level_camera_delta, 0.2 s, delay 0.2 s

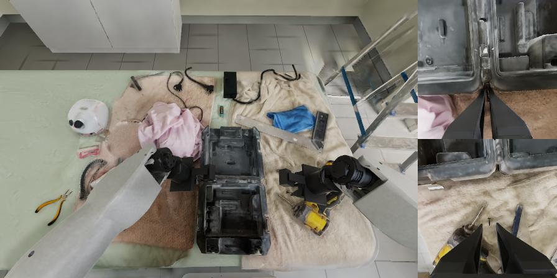R 270 637 149, -26 96 4, 13 0 99, 26. L -41 668 185, 39 92 0, -6 3 -100, 7. Camera 678, 1 89 46, 100 -1 0

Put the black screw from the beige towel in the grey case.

R498490502500498496501 L499441479498503503494
